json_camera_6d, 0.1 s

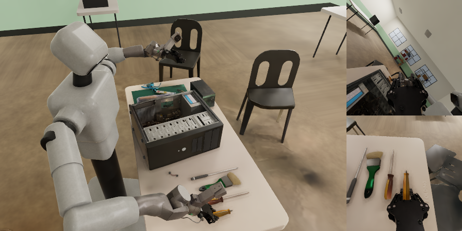R 174 418 959, 63 47 62, 27 62 -74, 23. L 43 -303 1204, 64 35 -69, -51 -48 -72, 34. Camera 959, -1 -77 -64
{"right": {"position": [0.174, 0.418, 0.959], "rotation": [0.728, -0.634, -0.261, 0.270, 0.615, -0.741], "gripper": 0.023}, "left": {"position": [0.043, -0.303, 1.204], "rotation": [0.579, -0.806, 0.124, -0.509, -0.476, -0.717], "gripper": 0.034}}

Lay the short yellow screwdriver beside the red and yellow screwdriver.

{"right": {"position": [0.175, 0.420, 0.962], "rotation": [0.728, -0.633, -0.261, 0.270, 0.616, -0.740], "gripper": 0.000}, "left": {"position": [0.043, -0.303, 1.205], "rotation": [0.579, -0.806, 0.124, -0.509, -0.476, -0.717], "gripper": 0.035}}
